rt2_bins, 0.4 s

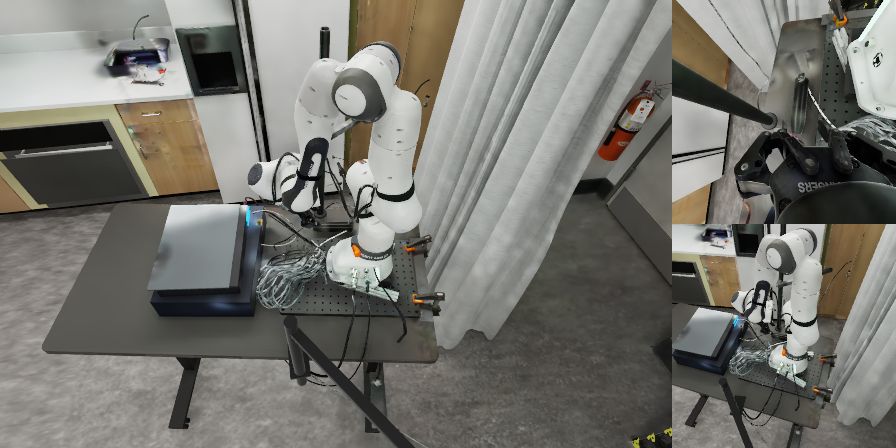R -200 166 91, 48 27 -84, 17 -96 -21, 58. Camera -116 -743 1155, -1 64 -77, 100 2 0

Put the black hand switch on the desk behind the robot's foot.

0 141 134 103 128 128 127 87
